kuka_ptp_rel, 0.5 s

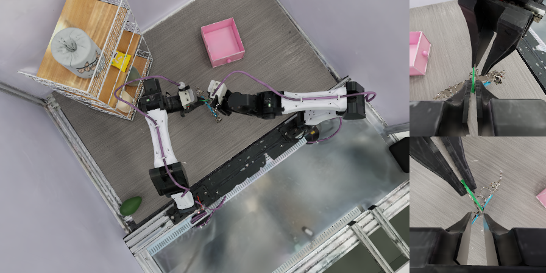R joints 53 78 59 -15 17 11, 272 -15 185, 70 45 -55, 55 -84 1, 21. L joints -21 112 99 -73 75 86, 298 25 212, -34 -91 -25, -94 35 2, 3. Camera 90 154 1181, 9 -6 -99, -58 -81 0

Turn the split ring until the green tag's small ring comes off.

R: PTP_REL {A1 -0.07, A2 -0.08, A3 -0.26, A4 0.51, A5 -0.20, A6 -0.08}
R: GRIP(20.2)
L: GRIP(0.0)
